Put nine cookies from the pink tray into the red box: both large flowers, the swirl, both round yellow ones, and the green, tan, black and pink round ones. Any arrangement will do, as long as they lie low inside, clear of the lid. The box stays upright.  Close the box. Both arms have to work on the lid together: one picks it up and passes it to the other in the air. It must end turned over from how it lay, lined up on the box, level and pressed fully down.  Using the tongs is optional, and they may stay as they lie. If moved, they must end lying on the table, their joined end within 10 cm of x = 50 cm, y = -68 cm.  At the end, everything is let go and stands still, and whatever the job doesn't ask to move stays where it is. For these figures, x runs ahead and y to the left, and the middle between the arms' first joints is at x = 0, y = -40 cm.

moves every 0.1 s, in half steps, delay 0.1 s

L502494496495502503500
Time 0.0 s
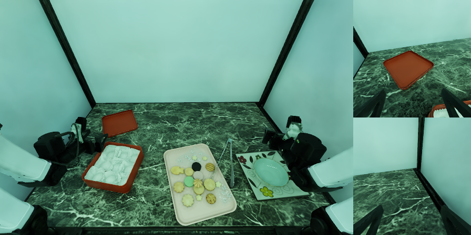C541 R612617368523515596597502477095 L412623368526524594596500474095

L505490492488506507500
L509476485478512514500
L514462480469518519500
L523456472453526526500
L526470458435532532500
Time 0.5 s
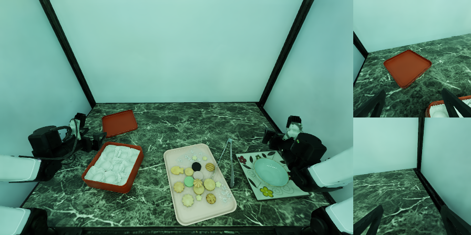C541 R612617368523515596597502477095 L413617367527531591595504470095

L532490441419536536500
L533500424406540539500
L537496412403542541500
L539482403404544542500
L531490406410540541500
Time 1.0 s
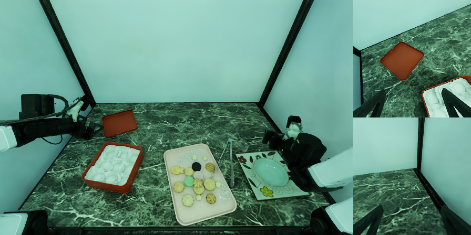C541 R612617368523515596597502477095 L416605364531563571588509453095

L521500405417534537500
L510512409432526530500
L503512421445520525500
L499508442463514516500
L499502461477510509500
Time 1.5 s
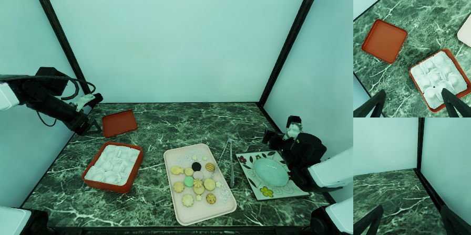C541 R612617368523515596597502477095 L420601355527589537578503437095

L500500474487508506500
L501498483492506502500
L504494491497506502500
L506492494
L505492497
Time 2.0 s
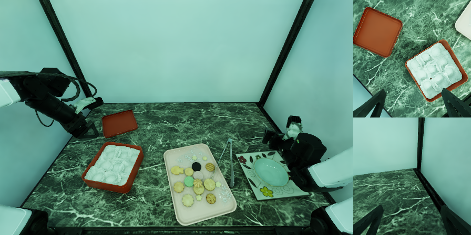C541 R612617368523515596597502477095 L420602351525592529576500435095

L503496498
hold
hold
hold
hold
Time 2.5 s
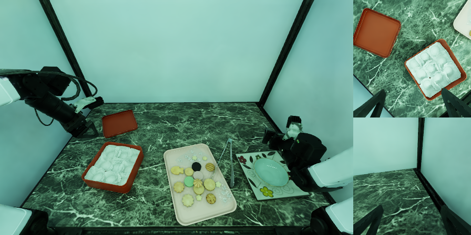C541 R612617368523515596597502477095 L420601350525593528575500434095

hold
L516500495502502499500
L530500491501504497500
L560502480501508497500
L583504470502508499500
L610508458502510499500
L628510452502510499500
L638512450503508498500
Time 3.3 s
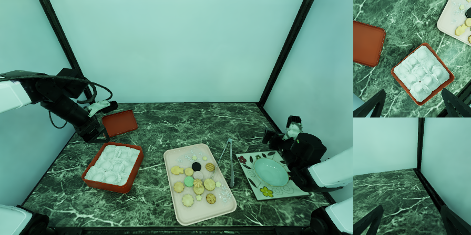C541 R612617368523515596597502477095 L436602345528593524565500424095

L642514453503506498500
L643524457502504496500
L643534462501502497500
L644536468502502496500
L651532471506502494500
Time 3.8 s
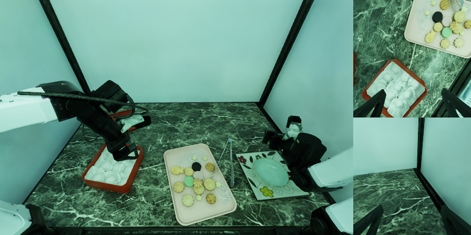C541 R612617368523515596597502477095 L465607331529594518551500414095

L653528474508504490500
L654530476508504490500
L637530479507502489500
L623530483505502490500
L592520493505498490500
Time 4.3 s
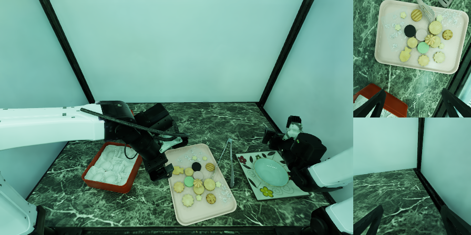C541 R612617368523515596597502477095 L493616322530594513540500409095

L573510500505496490500
L545498508505494490500
L528492511506492491500
L516490514505492492500
L513490513505492492500
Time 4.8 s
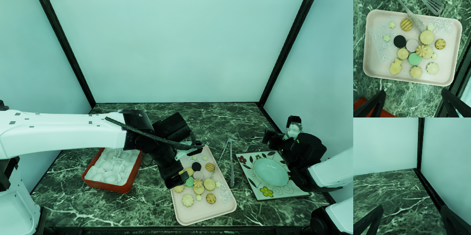C541 R612617368523515596597502477095 L502620319532594514538500408095

L513492511503494493500
L512492512503494493500
L511492510503494493500
L507496507502496496500
L505498504
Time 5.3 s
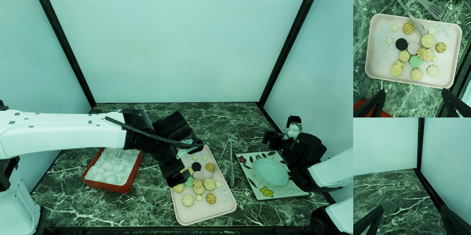C541 R612617368523515596597502477095 L503619321534593515540501409095

hold
hold
hold
hold
L520522497495504510460
L541542494491506520460
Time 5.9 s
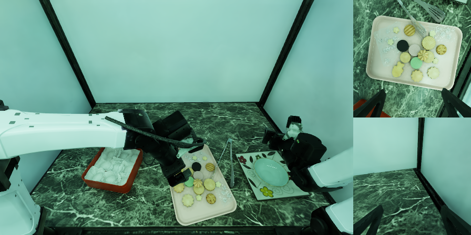C541 R612617368523515596597502477095 L504618321534592516541501409088

L549552491490506525469
L541568482485508533494
L530568477484508538500
L525556483486506534500
L511558484488504531500
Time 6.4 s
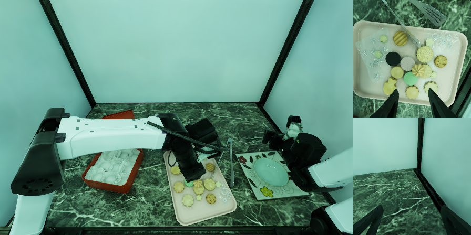C541 R612617368523515596597502477095 L519628322525596511537501407051

L491556482489504528500
L484550486490502522500
L488540488493502519500
L489534490493502516500
L491528489494502513500
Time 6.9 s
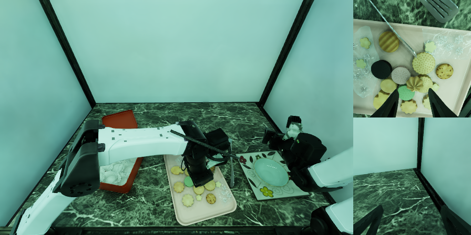C541 R612617368523515596597502477095 L523637321515599507536501407051

L487520489495502510500
L481518488495502510500
L481518488496500509500
L482522490496500509500
L482528490496502509500
L482530490496502509500
L482528490496502509500
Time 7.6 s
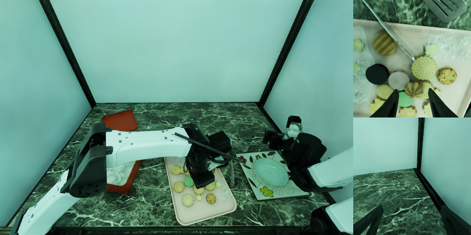C541 R612617368523515596597502477095 L524640321514599506536501407051

L479526489496502509500
L479522489496502509500
L479522489496502509500
L481518488496502509500
L482516490495502508500
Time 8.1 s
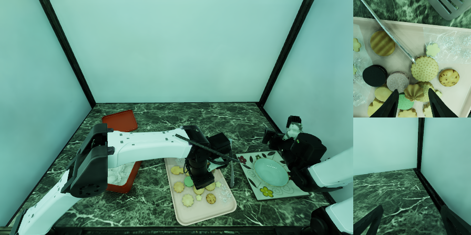C541 R612617368523515596597502477095 L523642321513599506536501407051

L489510493497500507500
L490506495
L493502497
L493500497
L496500498
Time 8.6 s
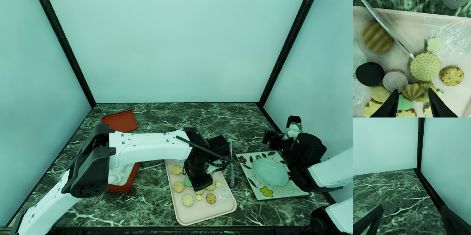C541 R612617368523515596597502477095 L521643320511599505535501406051

hold
hold
hold
hold
hold
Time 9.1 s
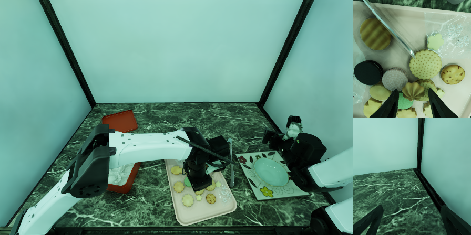C541 R612617368523515596597502477095 L521644320509599504535501406051

L503498501501500497469
L503498501501500497469
L503498501501500497479
L501498502501500497488
L501498502501500497488
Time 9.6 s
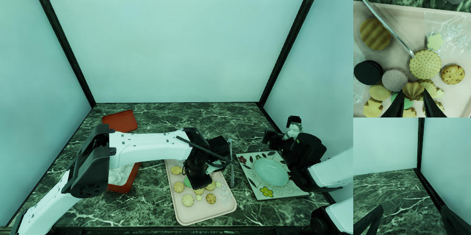C541 R612617368523515596597502477095 L521644320509599504535501406033

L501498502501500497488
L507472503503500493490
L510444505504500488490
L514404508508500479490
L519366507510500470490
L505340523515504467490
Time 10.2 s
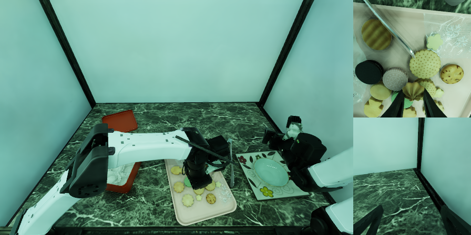C541 R612617368523515596597502477095 L521642320511599505535501406033

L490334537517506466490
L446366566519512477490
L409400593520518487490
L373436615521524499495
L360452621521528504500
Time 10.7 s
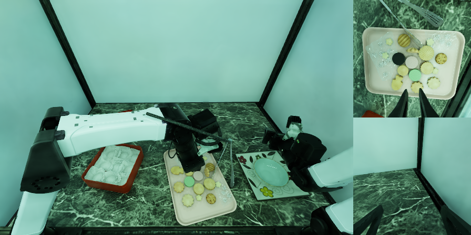C541 R612617368523515596597502477095 L513621327523597512532504405020

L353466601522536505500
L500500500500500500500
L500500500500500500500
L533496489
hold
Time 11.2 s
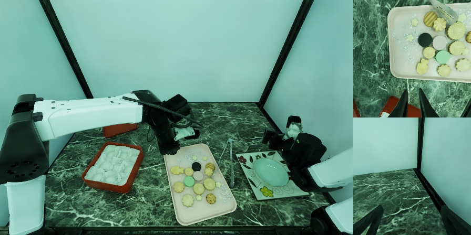C541 R612617368523515596597502477095 L499620338520597515526509404020

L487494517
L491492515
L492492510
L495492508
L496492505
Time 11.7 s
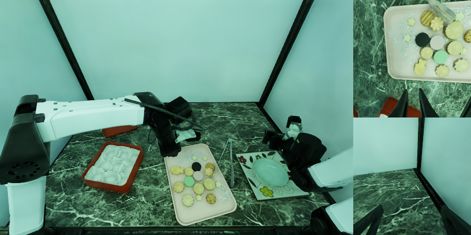C541 R612617368523515596597502477095 L498621338519597514526509404020

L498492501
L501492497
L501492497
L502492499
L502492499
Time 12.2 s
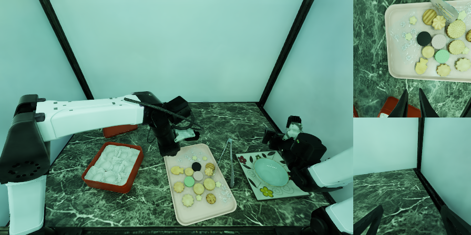C541 R612617368523515596597502477095 L497621338519597514527509404020

L504492500
L504492500
L506492487499502498532
L508492474498506501532
L513492445493510504521
L515492421491514508500
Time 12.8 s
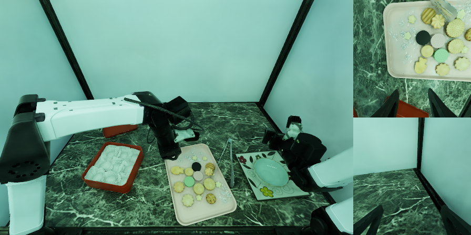C541 R612617368523515596597502477095 L497621338518598513526508404051

L521516396487520510500
L523544385486520511500
L514572407487514510500
L503596432490508511500
L504588460494504506500
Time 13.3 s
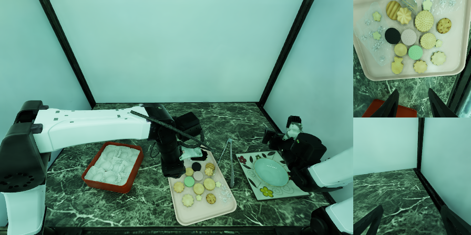C541 R612617368523515596597502477095 L500625321513599504515502401051

L511572477
L515552486
L513542487
L507536489
L504534488
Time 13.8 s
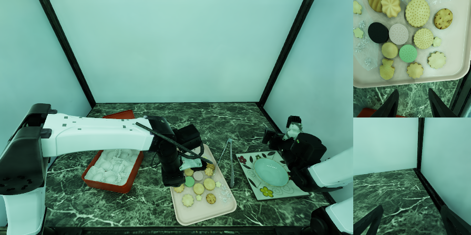C541 R612617368523515596597502477095 L501632318514599504514502401051

L501534486496502505500
L499534487494502506500
L499532487497502507500
L499526491497502507500
L497514495
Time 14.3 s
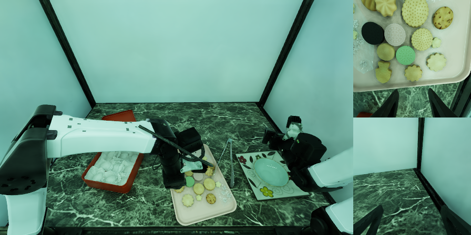C541 R612617368523515596597502477095 L501635317512599502513500401051

hold
L499496503
L499496503
L499496503
L499496503
L499496503
L499496503
L499496503
L499496503
L499496503
L505510504
L509522506
L511532507
L511538507
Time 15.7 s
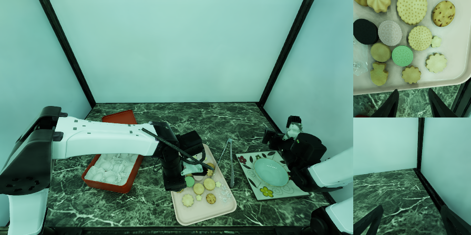C541 R612617368523515596597502477095 L501637316511599502513500401051

L510538505
L508536505
L504534502
L501534502
L498536501
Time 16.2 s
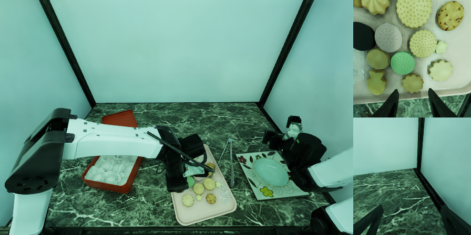C541 R612617368523515596597502477095 L503641317512599502513500401051

L498532501
L498526501
L498520501
L498516501
L497516499
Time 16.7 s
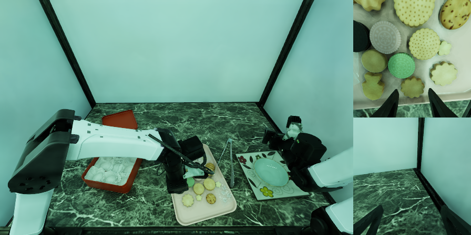C541 R612617368523515596597502477095 L503643317512599502513500401051

L497516499
L497516499
L497512499
L497506499
hold
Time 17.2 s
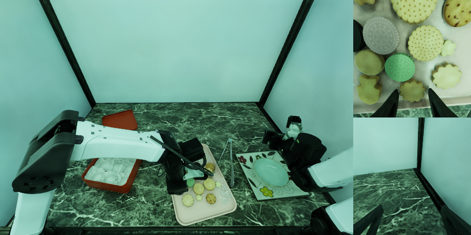C541 R612617368523515596597502477095 L503646317511599501513500401051

hold
L501496502
L501496502
hold
L500496500
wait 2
L501496502
L501496502502498499478
L501496502502500499478
L500496500502500499486
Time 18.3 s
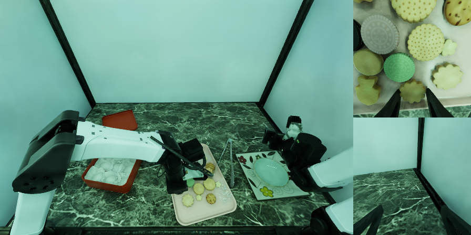C541 R612617368523515596597502477095 L503646317511599501513500401042

L501496502500498500491
L501496502500498500491
L501496502500498500491
L507470503503500493490
L512442504505500485490
L519396507510500475490
L522352510515500463490
L491334527518500463490
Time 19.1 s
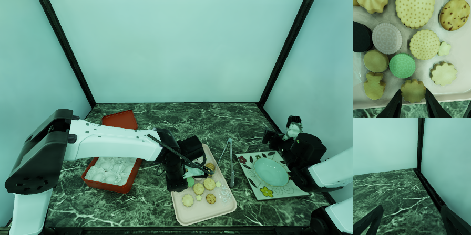C541 R612617368523515596597502477095 L504640317516599504513502401040

L453340545519502470490
L396398564513506490490
L353452578506508510490
L326502569496512524490
L318526551488518531490
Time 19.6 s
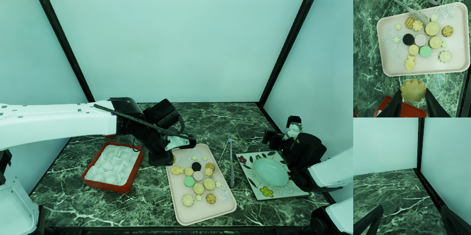C541 R612617368523515596597502477095 L491616330530594516515511402040

L324530523484522528490
L333524506481524523490
L362518489482524516490
L385516481481522511490
L427520477484520505490
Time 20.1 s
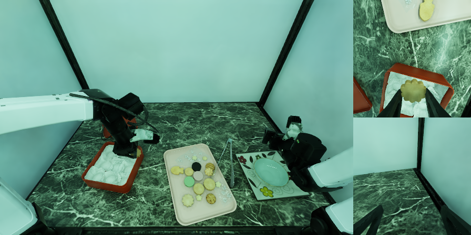C541 R612617368523515596597502477095 L458621338513599507510506401040

L455522476487516501490
L480516479490512499490
L494506483493508497490
L502498487495506496490
L503498489496504493490
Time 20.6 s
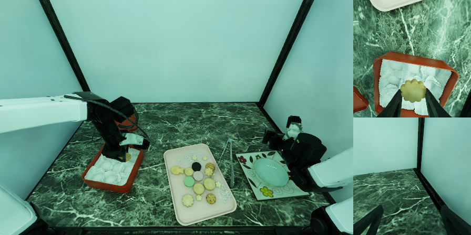C541 R612617368523515596597502477095 L450624336510600502503501400040

L503498489494502494490
L503496489494502494490
L502496492
L499496494
L499498494
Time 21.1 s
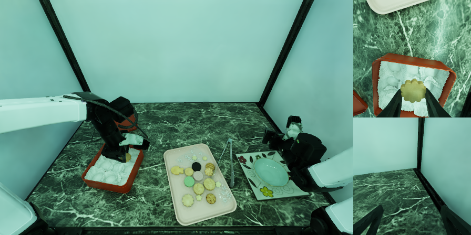C541 R612617368523515596597502477095 L451624336512599500501500400040

L497500495
L498502497
hold
hold
hold
